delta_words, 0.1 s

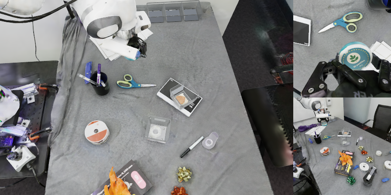R -66 711 582, 4 99 15, -92 -2 40, 78. Camera 894, 0 89 45, 100 0 0

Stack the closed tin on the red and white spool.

R left 30 up 14 near 41 tipnear 1 ccw 4 tipright 1 close 40
